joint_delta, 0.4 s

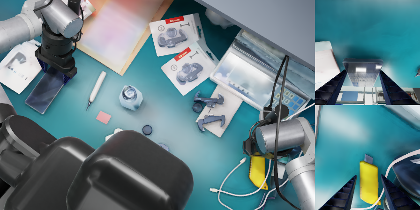R joints -59 -55 69 -88 -72 72 -71, 363 -251 19, 1 0 -100, 47 -88 0, 57. L joints -36 69 -52 -76 83 84 75, 221 421 17, -38 -1 -93, 3 -100 -1, 74. Camera 87 -59 1286, 18 12 -98, 55 -84 0

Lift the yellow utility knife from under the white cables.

R502502502501502498499443 L498498499504499501502516
